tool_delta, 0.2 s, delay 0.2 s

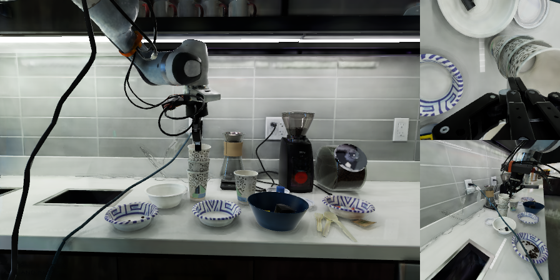R -42 109 804, 2 98 22, 4 -22 97, 4. Camera 319, 0 10 99, 100 -1 0

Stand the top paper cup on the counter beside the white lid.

R504484399474502500496
